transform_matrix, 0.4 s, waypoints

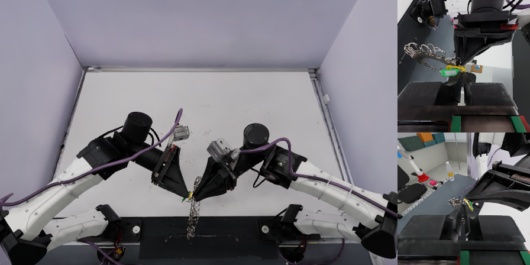R 27 8 321, -54 84 -5, 84 53 -8, 2. L 34 41 329, -38 -89 -25, -18 -20 96, 2. Camera -172 9 946, 52 0 -86, -1 -100 0
right matrix: 0.040 0.844 -0.535 0.027 0.085 0.531 0.843 0.008 0.996 -0.080 -0.051 0.321; gripper: 0.002
left matrix: 0.907 -0.181 -0.381 0.034 -0.413 -0.196 -0.889 0.041 0.086 0.964 -0.252 0.329; gripper: 0.002

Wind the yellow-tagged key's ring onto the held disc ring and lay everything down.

right matrix: 0.101 0.848 -0.520 0.030 0.056 0.517 0.854 0.012 0.993 -0.115 0.004 0.309; gripper: 0.000
left matrix: 0.911 -0.203 -0.359 0.039 -0.395 -0.174 -0.902 0.038 0.120 0.964 -0.239 0.332; gripper: 0.000
